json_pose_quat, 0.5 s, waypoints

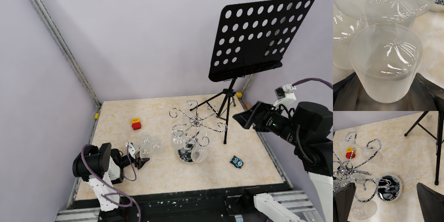R 251 -245 402, 91 27 -32, 12 -90 -41, 86. L 293 193 24, 50 -84 -19, -85 -52 5, 69. Camera -60 75 845, 64 -3 -77, -7 -100 -2
{"right": {"position": [0.251, -0.245, 0.402], "rotation": [0.211, -0.810, 0.064, -0.543], "gripper": 0.086}, "left": {"position": [0.293, 0.193, 0.024], "rotation": [0.330, 0.679, -0.363, 0.546], "gripper": 0.069}}

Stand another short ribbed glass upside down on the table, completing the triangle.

{"left": {"position": [0.299, 0.193, 0.021], "rotation": [0.330, 0.668, -0.369, 0.555], "gripper": 0.052}}
